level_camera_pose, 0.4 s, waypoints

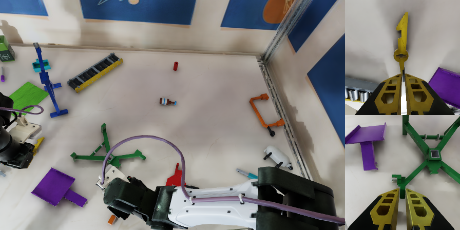R -82 680 162, -54 76 37, 56 0 83, 10. L -355 677 235, 0 100 0, 98 0 -21, 3. Camera 699, 10 84 54, 99 -12 0
R479670290446576537556500583010 L411669309500600500598500479003

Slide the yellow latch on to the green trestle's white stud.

R489644289455586523567516572000 L416663308506600505593496464000
